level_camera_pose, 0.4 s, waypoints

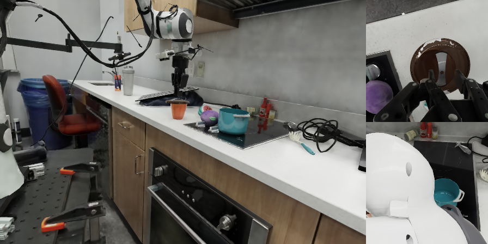R -15 112 922, -1 100 -3, -42 2 91, 37. Camera 222, 2 26 97, 100 -7 0
R496528480499600497458502591037

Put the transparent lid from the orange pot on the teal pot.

R496532480500600500456500590038
